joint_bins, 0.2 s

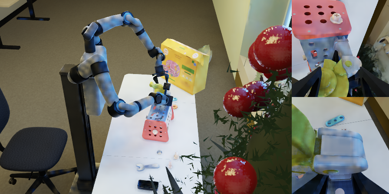R joints -34 29 -59 -100 26 24 -27, 432 118 192, 12 80 -59, 99 -16 -1, 32. L joints -101 39 -132 -84 -126 21 18, 399 189 261, 29 -48 -83, 95 6 30, 55. Camera 500 -1527 1342, -10 82 -56, 99 12 0

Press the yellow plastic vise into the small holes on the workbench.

129 128 127 130 127 126 127 0 128 128 128 128 128 128 128 158
